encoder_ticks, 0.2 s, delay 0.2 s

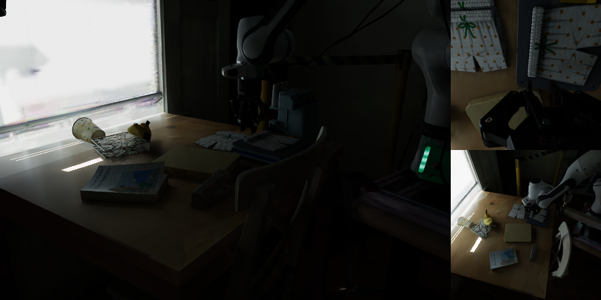R joints 76 26 -44 -125 28 143 -91, 477 294 103, 2 0 -100, -97 -25 -2, 38. Camera -438 1104 449, 75 -58 -33, -62 -79 0
2910,2347,1552,626,2362,3670,1017,38

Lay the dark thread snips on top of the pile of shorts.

2979,2328,1566,613,2332,3663,1064,38
